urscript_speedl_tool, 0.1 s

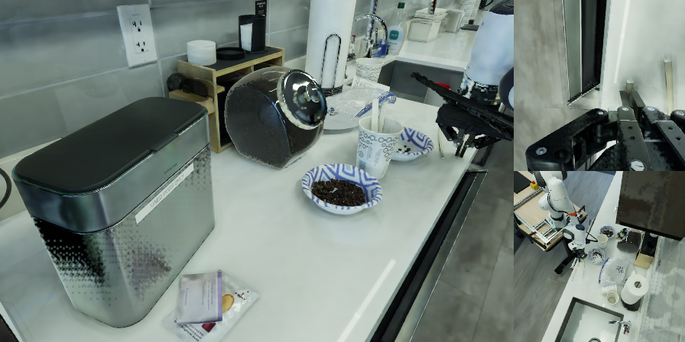R 493 386 693, 20 94 26, -79 0 61, 6. Camera 401, 0 54 84, 100 -1 0

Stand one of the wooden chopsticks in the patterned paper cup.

speedl(in_tool([0.000, -0.003, -0.008, 0.00, 0.00, 0.00]), a=5)
rq_move(254)
